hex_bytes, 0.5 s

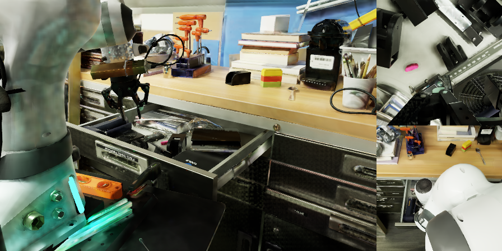R -169 281 829, 11 99 8, -99 12 -4, 44. Camera 584, 0 35 94, 100 0 0

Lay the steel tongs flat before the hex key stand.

5FF70F842893731363953
